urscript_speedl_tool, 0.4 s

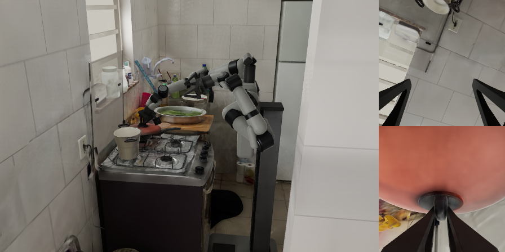R -289 703 1977, -38 88 27, -60 -2 -80, 17. L -14 380 1549, -91 37 17, -2 38 -93, 89. Camera 832, 0 34 94, 100 0 0

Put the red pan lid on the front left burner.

speedl(in_tool([0.002, -0.002, 0.003, 0.00, 0.00, 0.00]), a=5) # right
rq_move(255) # right
speedl(in_tool([0.000, 0.000, 0.000, 0.00, 0.00, 0.00]), a=5) # left
rq_move(1) # left
